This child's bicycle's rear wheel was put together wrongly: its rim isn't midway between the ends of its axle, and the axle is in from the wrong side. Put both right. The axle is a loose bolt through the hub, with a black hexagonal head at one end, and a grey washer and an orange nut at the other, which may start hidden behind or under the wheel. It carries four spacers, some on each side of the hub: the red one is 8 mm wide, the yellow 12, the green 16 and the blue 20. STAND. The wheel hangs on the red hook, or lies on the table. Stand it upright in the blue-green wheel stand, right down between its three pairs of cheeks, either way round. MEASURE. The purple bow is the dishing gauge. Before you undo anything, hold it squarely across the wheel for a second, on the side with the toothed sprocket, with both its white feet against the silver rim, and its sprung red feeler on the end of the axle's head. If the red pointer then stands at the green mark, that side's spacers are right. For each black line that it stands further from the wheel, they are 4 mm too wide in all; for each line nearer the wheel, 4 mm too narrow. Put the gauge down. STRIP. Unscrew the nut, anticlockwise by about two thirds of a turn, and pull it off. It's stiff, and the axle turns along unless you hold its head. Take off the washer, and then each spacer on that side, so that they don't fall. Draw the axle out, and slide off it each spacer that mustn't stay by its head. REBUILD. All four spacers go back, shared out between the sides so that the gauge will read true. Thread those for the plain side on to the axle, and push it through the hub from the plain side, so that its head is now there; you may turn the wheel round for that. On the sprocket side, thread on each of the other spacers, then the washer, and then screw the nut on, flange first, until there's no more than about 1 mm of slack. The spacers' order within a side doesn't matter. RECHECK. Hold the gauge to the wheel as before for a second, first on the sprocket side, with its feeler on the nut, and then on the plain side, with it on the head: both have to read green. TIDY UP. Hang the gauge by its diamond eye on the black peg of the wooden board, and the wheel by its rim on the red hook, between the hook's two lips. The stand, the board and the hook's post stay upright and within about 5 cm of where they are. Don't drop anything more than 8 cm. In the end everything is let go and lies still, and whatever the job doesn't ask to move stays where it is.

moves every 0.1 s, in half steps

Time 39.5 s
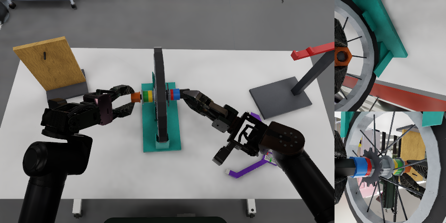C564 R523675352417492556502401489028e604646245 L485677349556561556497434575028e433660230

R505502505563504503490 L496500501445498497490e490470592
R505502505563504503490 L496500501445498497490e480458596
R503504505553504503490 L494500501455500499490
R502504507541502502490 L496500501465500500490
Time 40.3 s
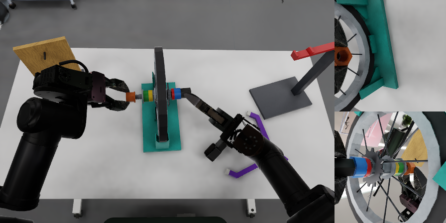C564 R524675352419462545504420440028e588648256 L481677348557579524495474596028e426649252

L478494499
L491494502
L500494502
L499494504
L499494504
L499494504
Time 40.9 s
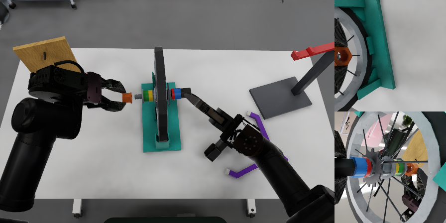C564 R524675352419462545504420440028e588648256 L479677348557579524495474596028e424648251

L499494504
L501496502
hold
Le491494502
Le491494502
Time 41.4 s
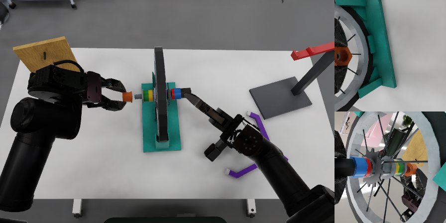C564 R524675352419462545504420440028e588648256 L479677348557578525494474596028e423648251

hold
hold
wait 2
L476502488505502505490
L452504476510504511490
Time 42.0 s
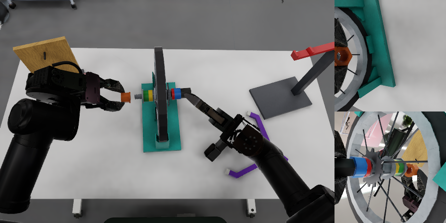C564 R524675352419462545504420440028e588648255 L476677347555579526496471596028e420647248

L463522433529510534490
L491534395548518555490e413488384
R500500500482500500490 L532542372554530558490e417476385
R500502502463498499490 L543544375550536558490
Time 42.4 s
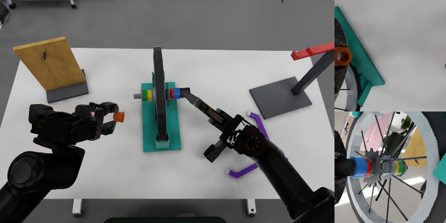C564 R524675353419466549504415448028e591648253 L473681332529581551524442578028e407645231

R504502499448498495490 L562546390546542555490
R502502499439498495490 L571548402545546552490
R505500495437498495490 L584552411541552549490
R503500495437498495490 L587554416539554549490
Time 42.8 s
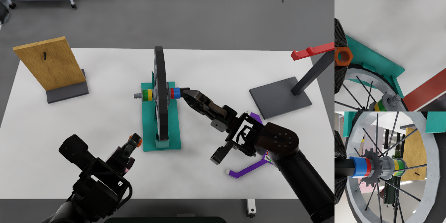C564 R523676353418493557502400490028e603647246 L487687316520567572567438540028e404645221

R503500495437498495490 L594554428535554550490
R503500495437498495490 L603556433533556551490
R503500495439498495490 L614548454529556550490
R501500494439498497490 L620546466523552549490
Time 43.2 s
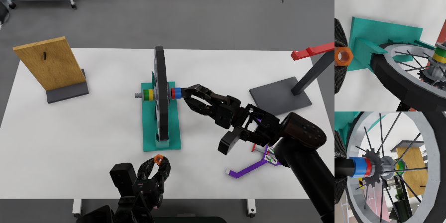C564 R524677353418522553500407537028e607645244 L508696305527557577593464495028e412650222

R497500495437496497490 L625536485518544546490e582548545
R497500495437496497490 L627534496512538542490e599548551
R495500497450496496490 L620530505509532537490
R495498497460498496490 L611532511510528535490
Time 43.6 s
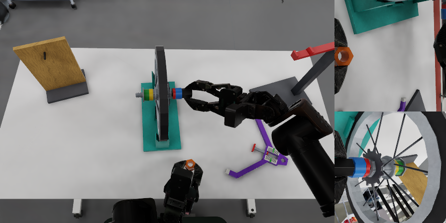C564 R525677353418543538498431572028e606643248 L532703304529559575594494468028e429658232

R495498497480498497490 L568534508505516520490
R494498499 L526536504502506507490
R495500497 L500534500
R495500497 L501524496
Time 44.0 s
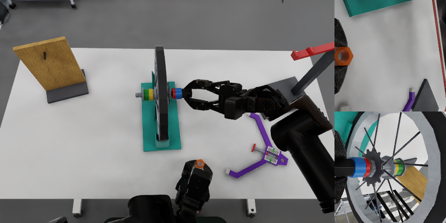C564 R525677352418546536497435576028e606642250 L538709305529559575593501463028e436659236

R495500497 L501514496
R495500497 L499508496
R495500497 L501504496
R497500497 L501504496
R497500497 L501504496
L499504496
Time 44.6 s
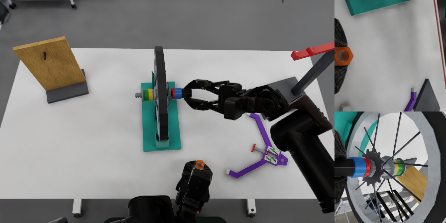C564 R524677352418545536497434575028e606642250 L538710305529559575593501463028e437659236

L500502498
L500502498
hold
L500500500500500500515
L500500500500500500515
L500498500500500500514
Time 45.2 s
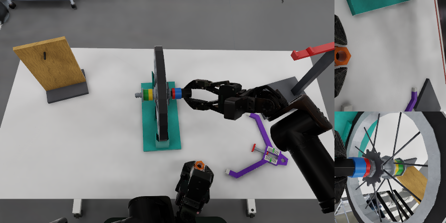C564 R524677352418545536497434575028e606642250 L538710305529559575593500463036e437660235

L500498500500500500506
L496474493
L489448487499500498500
L450440494491494477507
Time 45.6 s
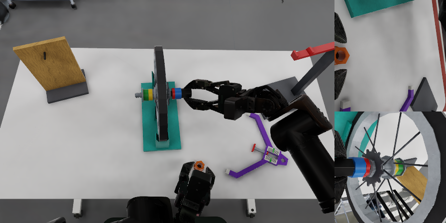C564 R524677352418545536497434575028e606642250 L538706303530560574593500463041e435659235

L412444505484486457507
L380458512481482450515
L378460511480482448512
L374464518478482445510
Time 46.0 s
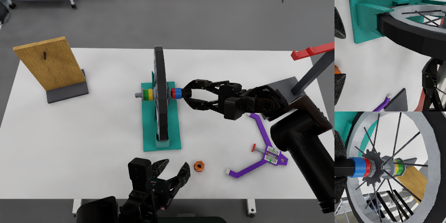C564 R524677352418545536497434575028e606642250 L516695304547555569587456477056e408647225

L378460528479480443505e396410444
L386458546477480441500e419414462
L394456561476478438500
L409454587476478438500
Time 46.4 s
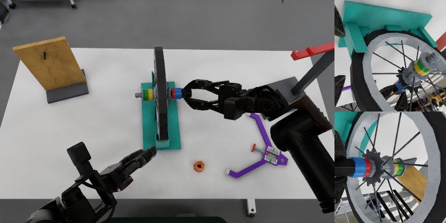C564 R524677352418545536497434575028e606642250 L497685313561543567558418500059e393632219

L428456600476480438500
L443452614477480441500
L450452620479480441500
L468456612484482449500
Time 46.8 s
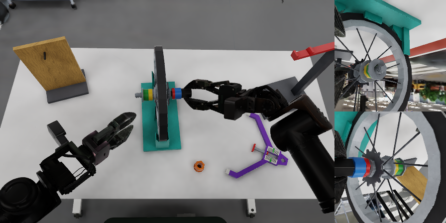C564 R524677352418545536497434575028e606642250 L487677334567527569516404521059e393631224

L477466603486484457500
L498480567494492476500
L505494540501496494500e527530515
L509500515e516518504
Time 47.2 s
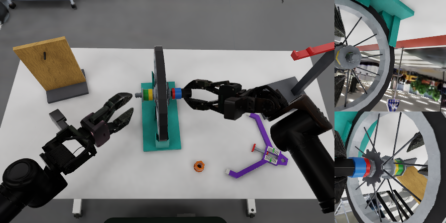C564 R524677352418545536497434575028e606642250 L486674345567520572501403526059e398637228

L502498507
hold
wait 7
L508500508512500501500
L515502516524500502500
